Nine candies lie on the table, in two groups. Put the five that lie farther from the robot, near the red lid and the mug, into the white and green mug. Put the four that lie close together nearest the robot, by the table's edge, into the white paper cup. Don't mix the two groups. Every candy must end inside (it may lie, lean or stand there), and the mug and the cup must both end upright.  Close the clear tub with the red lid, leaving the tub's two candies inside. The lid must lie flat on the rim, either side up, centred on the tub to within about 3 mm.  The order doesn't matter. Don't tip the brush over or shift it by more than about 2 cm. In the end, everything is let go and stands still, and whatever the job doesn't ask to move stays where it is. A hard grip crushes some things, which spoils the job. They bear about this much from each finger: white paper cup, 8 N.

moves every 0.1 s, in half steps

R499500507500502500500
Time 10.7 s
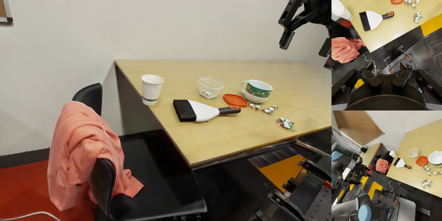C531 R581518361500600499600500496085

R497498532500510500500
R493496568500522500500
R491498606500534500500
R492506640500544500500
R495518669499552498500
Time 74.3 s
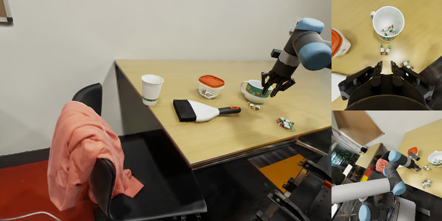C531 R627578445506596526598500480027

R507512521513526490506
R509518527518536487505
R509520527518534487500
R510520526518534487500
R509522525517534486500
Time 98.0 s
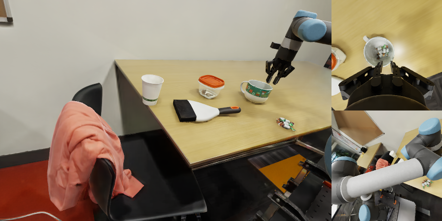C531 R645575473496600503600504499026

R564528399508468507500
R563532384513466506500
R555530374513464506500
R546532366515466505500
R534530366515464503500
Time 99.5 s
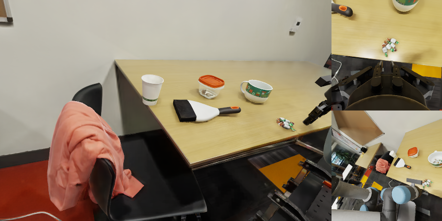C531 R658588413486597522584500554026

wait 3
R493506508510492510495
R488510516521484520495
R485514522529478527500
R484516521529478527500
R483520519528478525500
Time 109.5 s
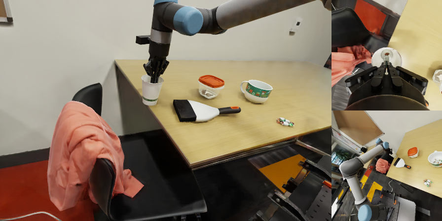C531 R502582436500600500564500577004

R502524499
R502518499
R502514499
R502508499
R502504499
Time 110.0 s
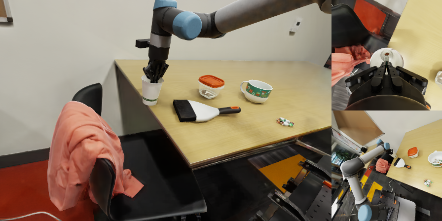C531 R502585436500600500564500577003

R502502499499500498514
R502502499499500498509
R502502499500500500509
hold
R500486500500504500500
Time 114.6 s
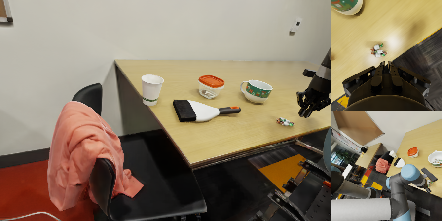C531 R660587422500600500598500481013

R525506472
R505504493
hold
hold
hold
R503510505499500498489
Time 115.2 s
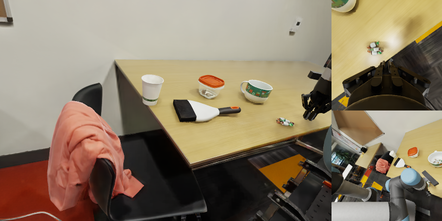C531 R662587420500600500598500480012

R505520513500500500489
R506526519500500500491
R505528520
R504530516
R503534510
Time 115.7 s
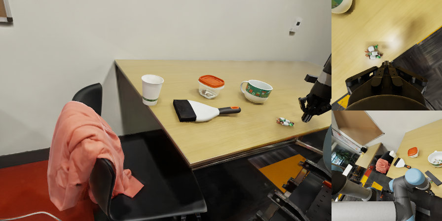C531 R663592423500600500598500480002

R502534508
R502532508
R500534504
R499534503
R498534501
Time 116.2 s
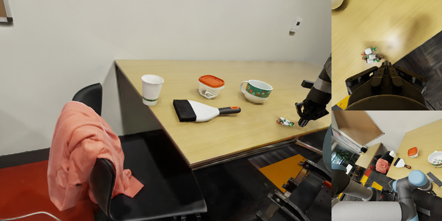C531 R664599425500600500598500480002

R497526499
R496520498
R496512498
R496508498
R484506500
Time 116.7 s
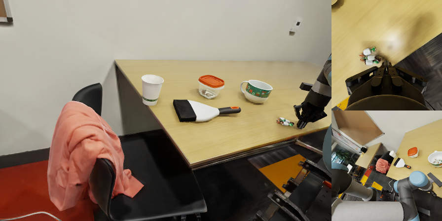C531 R664601425500600500598500480002

R471506502
R464504505
R466504505
R468504504
R468504504
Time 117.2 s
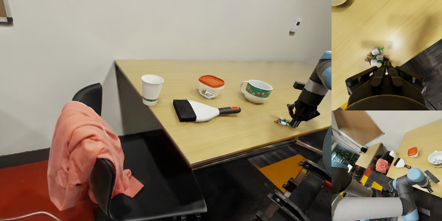C531 R657602426500600500598500480002

R466502505
R466502505
R466502505
R467502507
R467502507
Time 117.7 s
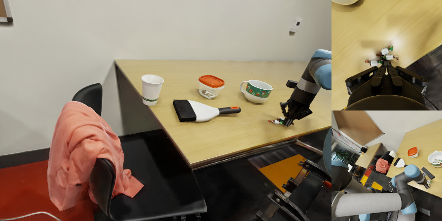C531 R649602427500600500598500480002

R467502507
R467502507
R467502507
R468502509
R476502507
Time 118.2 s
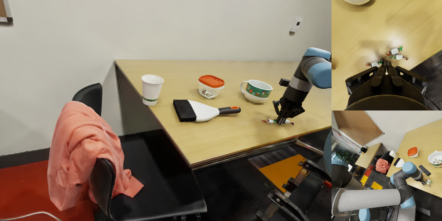C531 R642602429500600500598500480002

R487502505
R497502502
R500490500
R503478501
R504468500
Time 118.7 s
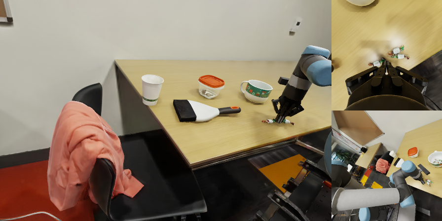C531 R641600428500600500598500480002

R504476502
R506476499507486501498
R507474496513472502498
R508472493519460501498
R507476492520460502498
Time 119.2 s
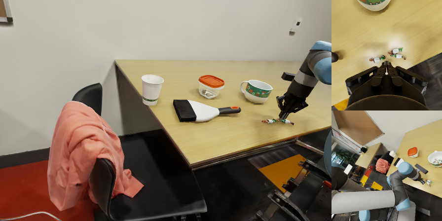C531 R642594428498600507600502498002

R508480491520460502498
R507480489518460503498
R507480489520458502498
R508480486520458502498
R509482488520460502498
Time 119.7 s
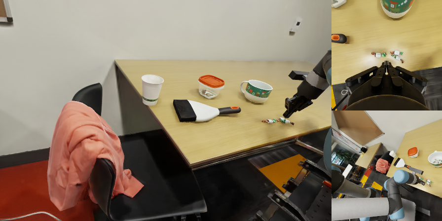C531 R643590425491597520595502531002

R508482486520460502498
R506486490515470503498
R505490493510478501498
R503496498504490500498
R503496498
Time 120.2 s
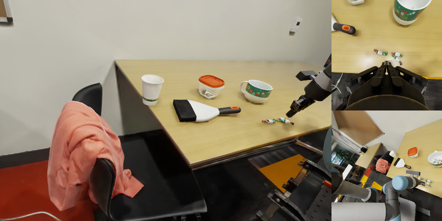C531 R644588423485595527588500548002

hold
hold
hold
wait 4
R507502505505486509524
R517504509511472515524
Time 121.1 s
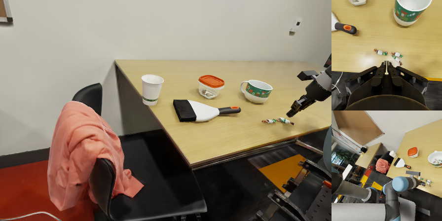C531 R645588424482594528585501553011

R524506514514462520522
R524508514514462517509
R524508514513462518500
R523508512514460517500
R524510514514460520500
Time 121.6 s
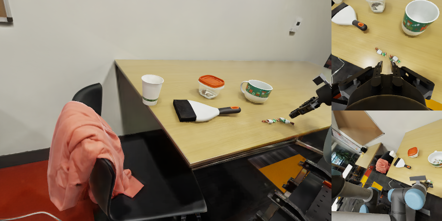C531 R650589426459587529564505576026

R524512514515460519500
R524512514514462520500
R523512512513462518500
R523514512513462518500
R523516512514460517500
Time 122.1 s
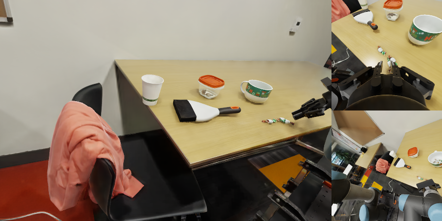C531 R655592429439576522537503593026

R522522510511468515500
R518528508509476511500
R513526506504486507500
R506528503502494503500
R502530503
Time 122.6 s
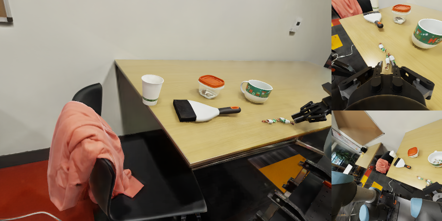C531 R658597430432571517523500597026

R501534502
R500526500
R500520500
R500512500
R500508500
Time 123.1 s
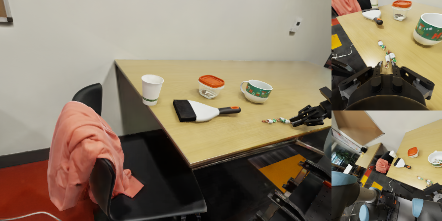C531 R658601430432571517524500597026

hold
hold
hold
R500500500
R500500500500500500492
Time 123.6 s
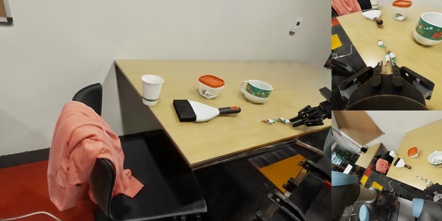C531 R658601430431571516524500597025

R500500500500500500492
R500498500500500500489
hold
R500500500500500500492
hold
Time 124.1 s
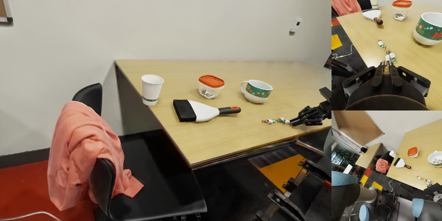C531 R658601430431571516524500597011

R500500500500500500493
hold
R500498500500500500491
R500498500500500500494
R500498500500500500495
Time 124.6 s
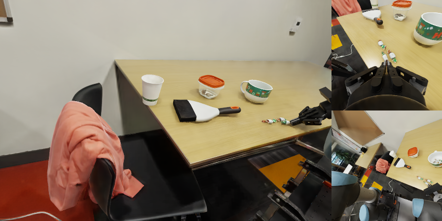C531 R658601430431571516524501597003

R501500502
R501492502
R500486500
R500476500501500497497
R500470500500500496497
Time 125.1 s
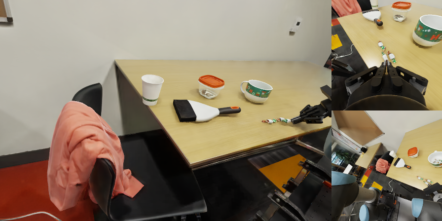C531 R659598431432571517524500597003

R500466500499500494497
R497468499498498492497
R499468498495498480497
R499468498492500466497
R499468498490500458497
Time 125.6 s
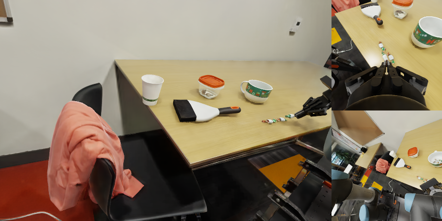C531 R659591431444582513523500597003

R499470498489500456497
R499470498489500456497
R500470496489500456497
R500468496490500458497
R500468496490500458497
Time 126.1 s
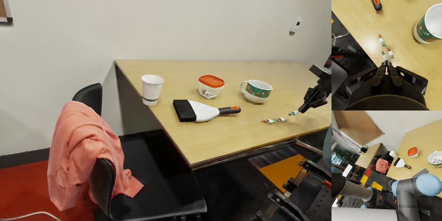C531 R660584430476597505523500597003

R499468498491500457497
R499468498490500455497
R499480498493500472497
R499490498498500488497
hold
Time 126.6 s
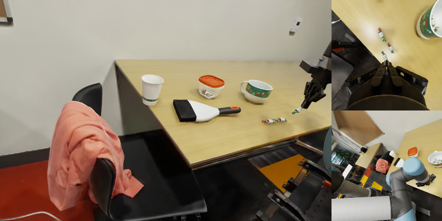C531 R660579430499600500523500597003

hold
hold
hold
R489498509500496500497
R463492532500486500497
R420486566500470500497
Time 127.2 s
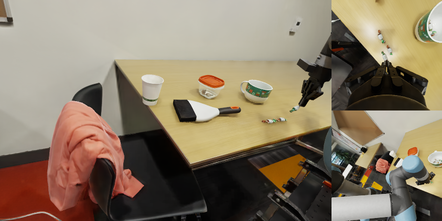C531 R656578434499600501518499598003

R373478596500454500497
R323474613500440500497
R273468615499430498497
R227466607499422498497
R188464583499418498497
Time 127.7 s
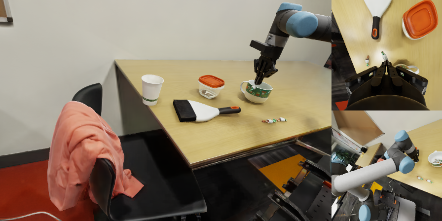C531 R609570458499600500467499595003

R290482544498446501497
R278482518500446500497
R242478495499438498497
R270482493499446498497
R279484467499450498497
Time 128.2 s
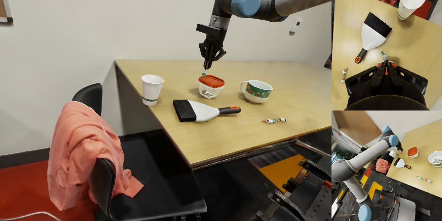C531 R555564461500600500429500571003

R268484444500446500497
R296486448500452500497
R327490440499460498497
R339492431499462498497
R315490414499456498497
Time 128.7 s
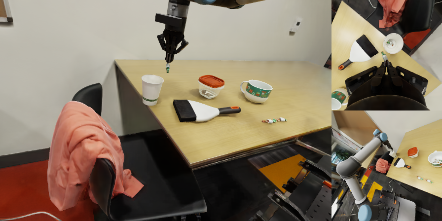C531 R510559447500600500409500541003

R387498440500472500497
R452504472500490500497
R487506494
R498508501
R499508498
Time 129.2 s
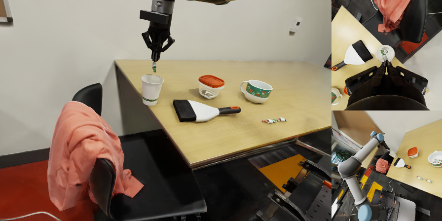C531 R500558442499600501406499534003

R499508498
R499508498
R500504500
hold
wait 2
R500514500
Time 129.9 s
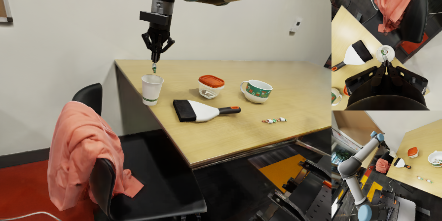C531 R500559441500600501406500534003

R500526500
R499534498
R499534498
R499534498
R500536500
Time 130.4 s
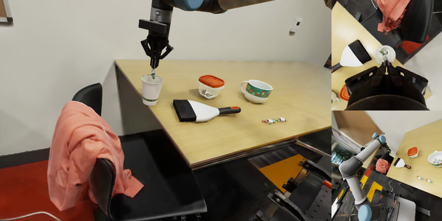C531 R500566442500600501406499534003

R502536499
R502536499
R502534499
R500534500
R500536500
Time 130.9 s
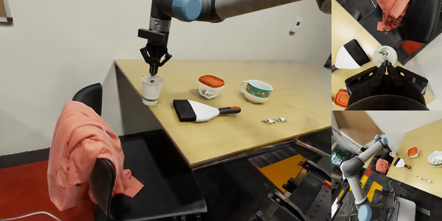C531 R500573442500600501406499534003

R502536499
R502536499
R502534499
R500536500
R502536499
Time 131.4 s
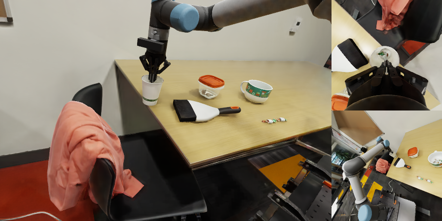C531 R500581442500600501406499534003

R502526499
R501516497
R500508500
R502506499
R502502499499500498514
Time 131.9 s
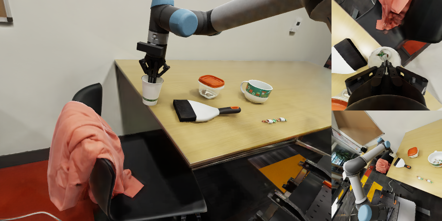C531 R500584441500600500406500534003

R500500500499500498509
R500498500500500500509
hold
R500486500500502500500
R499472503500506500500
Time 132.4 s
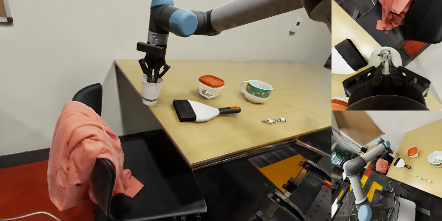C531 R500583441500600500406500534012

R501462502500510500500
R501460502501512502500
R499458503501518502500
R500458504501524502500
R500456504500528500500
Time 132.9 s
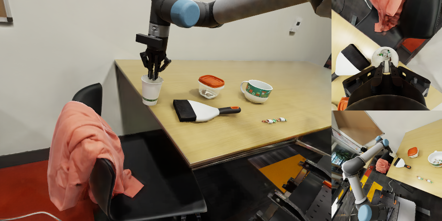C531 R500577441500600499412500547012

R499456503502528499500
R499456503503528501500
R499456503503528501500
R499464503501520502500
R499476503500512500500
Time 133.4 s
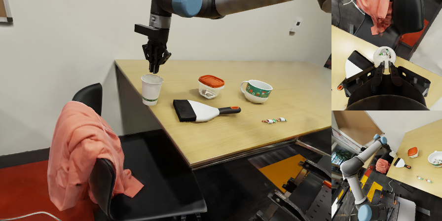C531 R500570441500600499422501563012

R499486503
R499488503
R501492502
R501492502
R500494500
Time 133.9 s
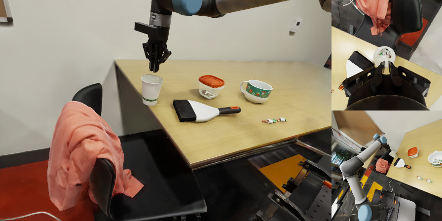C531 R500569441500600500423501564012

hold
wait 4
R517502509
R563506531498506501500
R631514556495516503500
R701524574491526505500
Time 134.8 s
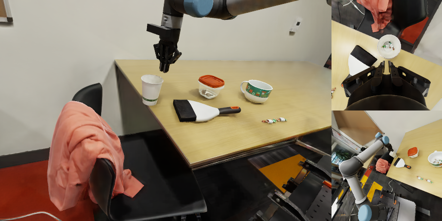C531 R515570448499600498427501568012

R757530575491532508500
R799536560489536509500
R700522531492524507500
R710524509493526508500
R739528488494530510500
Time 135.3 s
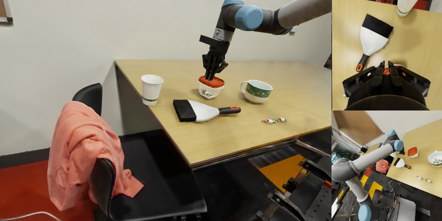C531 R569576457492599492445502583012

R711526486494528510500
R697524466496528509500
R704528441495530512500
R758536408495540515500
R710530401497536515500
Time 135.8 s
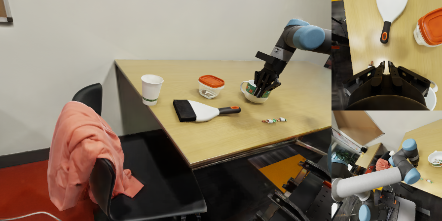C531 R621583444481598492468502595012

R664526404500532512500
R614520421500524509500
R565514449501514506500
R527506478501506502500
R506502494
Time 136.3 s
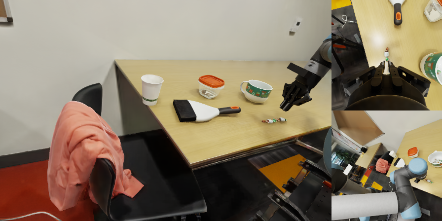C531 R641586432475597495482500598012

hold
hold
hold
R487508498497498518521
R476512495492498534521
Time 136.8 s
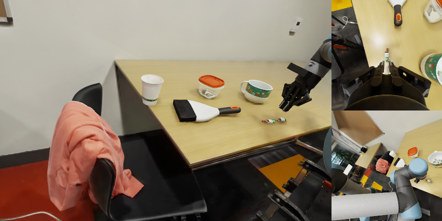C531 R641586431473596495482500598015

R472516495492496546518
R474518494491498544505
R477522497491496544500
R477524497489498545500
R483528498494498533500
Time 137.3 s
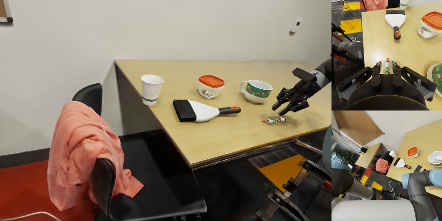C531 R634590430439578487479500598033

R487532498494498522500
R490534499496498514500
R491534500496498514500
R496534500499500510500
R500536500
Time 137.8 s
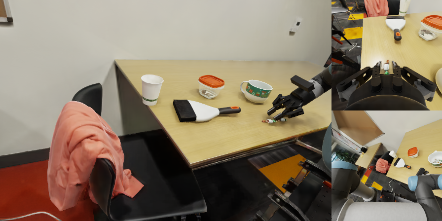C531 R632597430431571484478500597033

R502534499
R499528498
R499520498
R499512498
R499508498
